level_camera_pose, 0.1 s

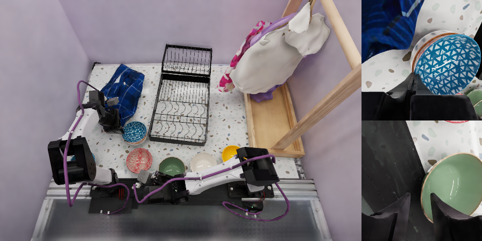R -63 886 194, -39 81 44, 34 -32 88, 33. L -282 868 433, 26 92 29, 95 -30 10, 2. Camera 944, 0 87 49, 100 0 0
R484721299461581544534468588033 L429717358526592529595470510002

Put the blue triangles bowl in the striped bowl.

R484720299459580544535469589035 L429717358526592529595470510000
